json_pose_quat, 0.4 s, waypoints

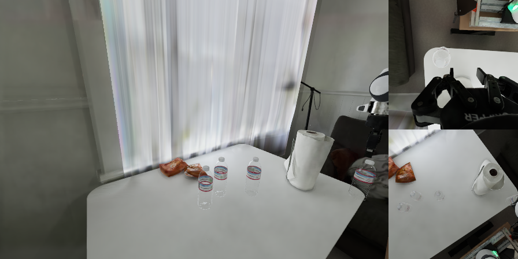R 227 -330 245, -3 6 -100, -3 100 6, 57. Camera 172 626 533, 77 -56 -30, -58 -81 1
{"arm": {"position": [0.227, -0.330, 0.245], "rotation": [0.014, 0.016, -0.999, -0.032], "gripper": 0.057}}

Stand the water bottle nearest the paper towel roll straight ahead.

{"arm": {"position": [0.215, -0.394, 0.238], "rotation": [-0.003, -0.001, -1.000, 0.002], "gripper": 0.058}}
